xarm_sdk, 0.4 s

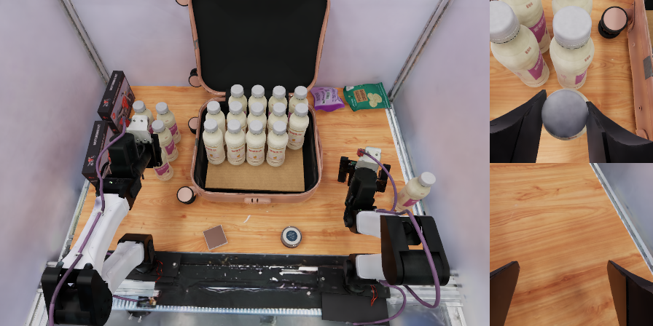R 339 -349 92, 92 -32 -24, -27 -94 20, 87. L 306 321 178, 91 5 -42, 5 -100 -1, 39. Camera -189 -25 961, 51 6 -86, 10 -100 -2
right.set_servo_cartesian([339.1, -348.5, 92.1, 139.9, -71.5, 22.7])
right.set_gripper_position(850)
left.set_servo_cartesian([305.5, 321.2, 178.4, -178.6, -65.4, 1.5])
left.set_gripper_position(382)

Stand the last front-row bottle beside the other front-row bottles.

right.set_servo_cartesian([339.2, -348.6, 92.3, 139.8, -71.5, 22.7])
left.set_servo_cartesian([314.8, 323.3, 178.3, -179.7, -65.7, 2.9])
left.set_gripper_position(232)
